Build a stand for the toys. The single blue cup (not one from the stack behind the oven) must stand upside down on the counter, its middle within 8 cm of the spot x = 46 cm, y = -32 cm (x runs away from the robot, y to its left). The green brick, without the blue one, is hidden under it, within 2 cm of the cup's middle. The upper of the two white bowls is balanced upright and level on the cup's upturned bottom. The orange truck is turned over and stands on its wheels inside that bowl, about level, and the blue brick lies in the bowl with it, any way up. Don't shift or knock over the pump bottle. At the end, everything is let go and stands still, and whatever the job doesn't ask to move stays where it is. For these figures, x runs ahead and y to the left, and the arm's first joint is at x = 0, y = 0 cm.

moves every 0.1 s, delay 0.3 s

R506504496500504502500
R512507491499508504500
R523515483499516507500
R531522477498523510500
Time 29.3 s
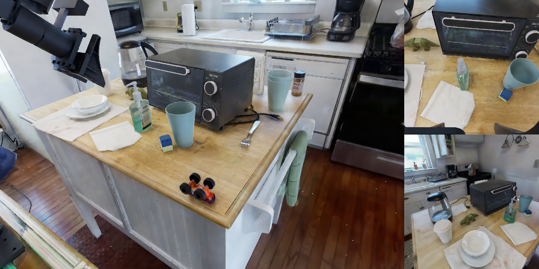C533 R423550394541567562584499446074

R541533468496531515500
R549542462495537519500
R554546457494542521500
R556543457495544521500
R556540457497545519500
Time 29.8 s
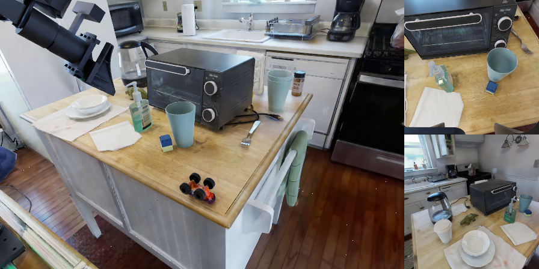C533 R435554386548571550567507426074

R556539457497545518500
R554539456497545519500
R554539457496545518500
R549537461497542516500
R544534464497538514500
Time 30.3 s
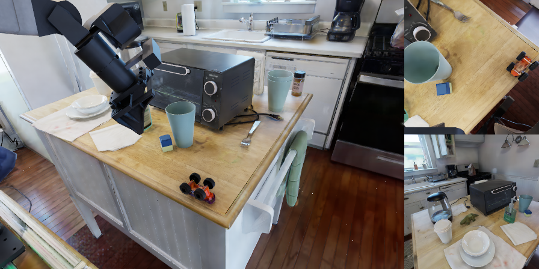C533 R459571368546587517513512402074

R535529471497532512500
R531525475497528510500
R522521481497521508500
R516519485498516506500
R508515490498510504500
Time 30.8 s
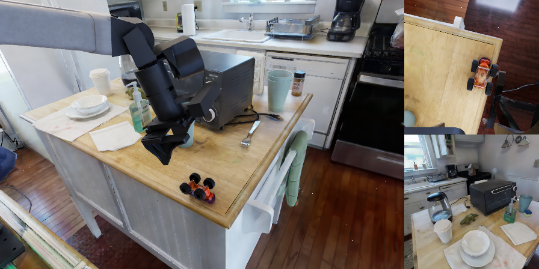C533 R478582353529596494463505407074

R503513493498506503500
R500512494498504503500
R499512494497503504500
R499512494497502504500
R499512494497502504500
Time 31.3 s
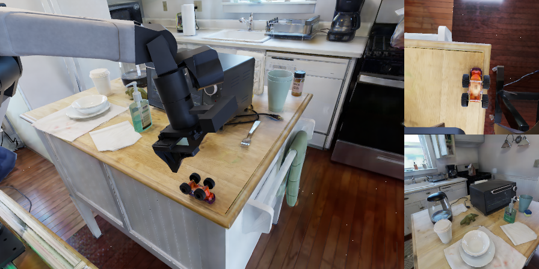C533 R483585350524597490450504414074

R499511495498502503500
R499507496
R499503498
R499501499
R499501500
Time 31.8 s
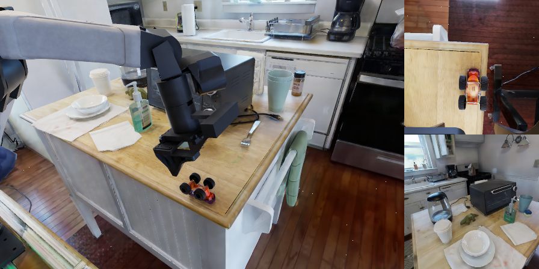C533 R483587349522597488448501415074

R499502500
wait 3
R500509499
R501517498
R501528496
R498535494
R498534494499500503500
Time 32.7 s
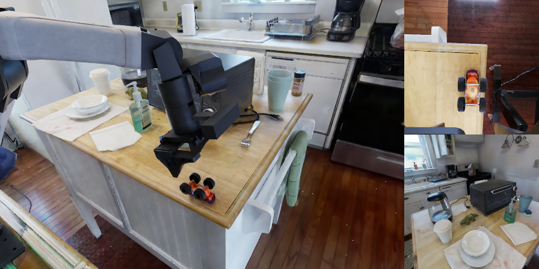C533 R484588349522597487447501415074

R497530495499500503500
R498523497
R498519497
R497513497
R496509497
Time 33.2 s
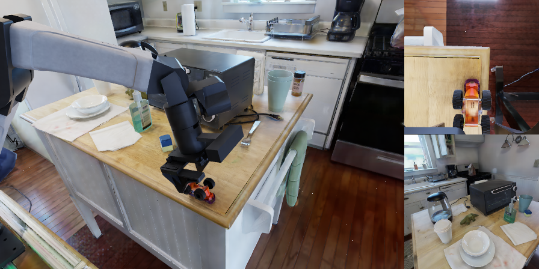C533 R486599347522597487446501416074

R496506498
R497505498
R497505499
R497505499
R497503499
R499502499
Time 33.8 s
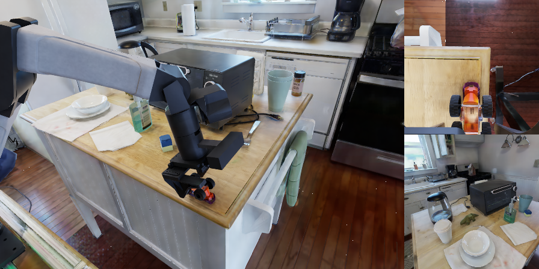C533 R486602347522597487446501416074

hold
hold
hold
hold
R500499501500500500495
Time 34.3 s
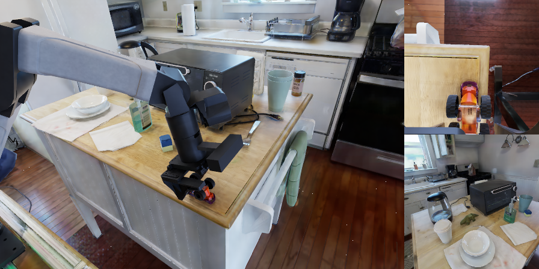C533 R485603346521597487446500416074

R500499501500500500495
R500499501500500500493
R500499500500500500493
R500499500500500500493
R500499500500500500493
R500499501500500500493
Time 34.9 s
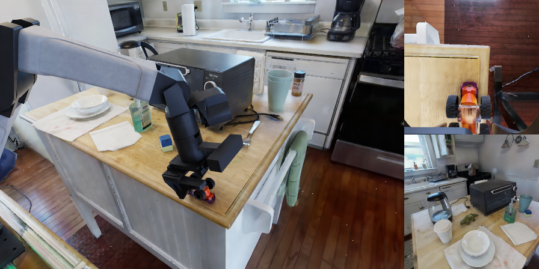C533 R485603346521597487447500415062

R500499500500500500493
R501499500500500500493
R501499501500500500495
R501499501500500500495
R502491499500500500507
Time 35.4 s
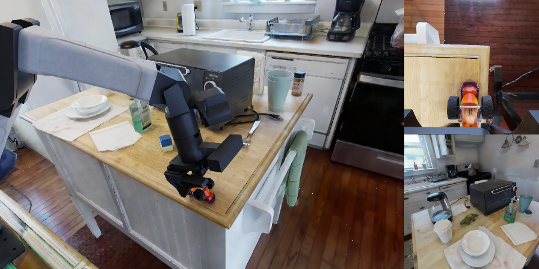C533 R485603346521597487447500415052

R505483499501499499500
R508470501501498498500
R510461503501497497500
R505460516502495497500
R499464528502493497500
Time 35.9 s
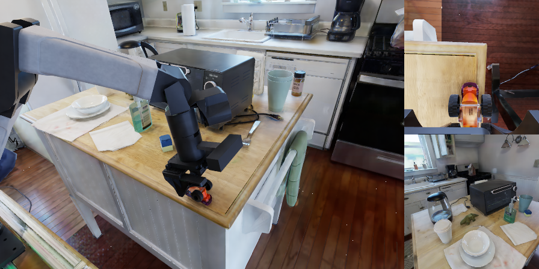C533 R484601346518597486447497415052

R493478535502493498500
R491487542503492498500
R492493535503495498500
R495494526503497498500
R498494516503500498500
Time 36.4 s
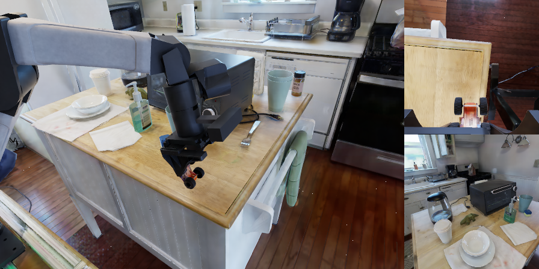C533 R483590352518597487453497412052

R500494510503501498500
R501495507503501498500
R501494507503501498500
R501494507503501498500
R501494507503501498500
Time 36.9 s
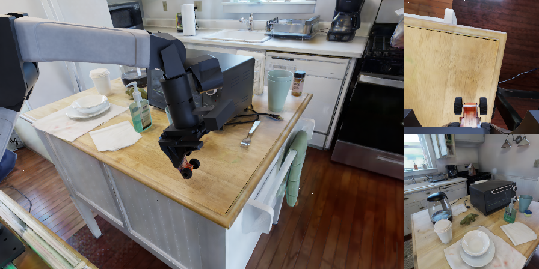C533 R481590358519597488457497410052

R501495507
R500495506
R500495504
R499495502
R500495501
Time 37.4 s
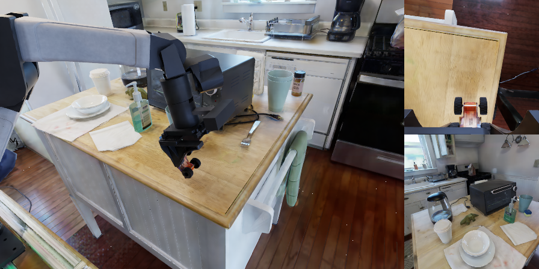C533 R481590358520597488455498410052

R500495500
R500495500
R500496500
R500496500
R500496500
R500498500
hold
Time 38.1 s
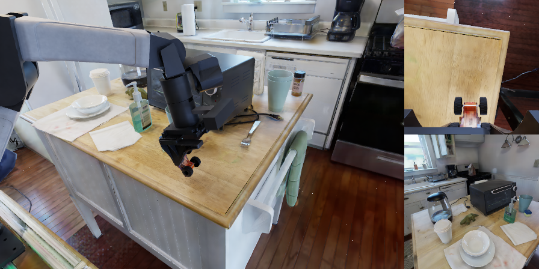C533 R481590359520597489455499410052

hold
hold
R503504498501499504500
R506508496503499508500
R516514493504499509500
R524526490504499510500
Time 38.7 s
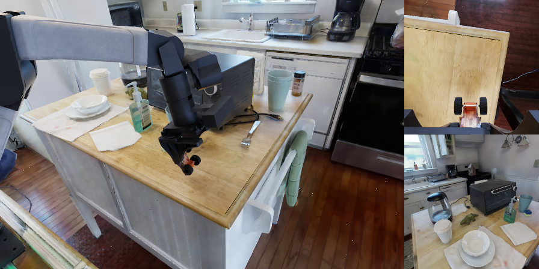C533 R481589359521597490455500410052

R528533482500499506500
R531532480498499501500
R530526481496497496500
R530523482495495494500
R521522484495489494500
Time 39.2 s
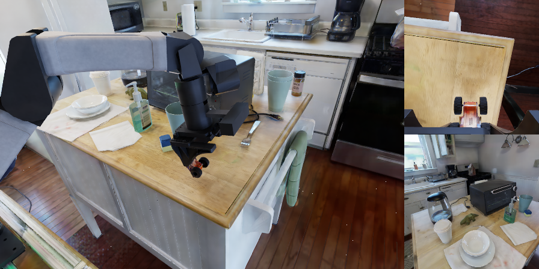C533 R487590358515599494455501411052

R514524484494483495500
R506527483492475495500
R502520482491469492500
R502522481490462489500
R500526481489458490500
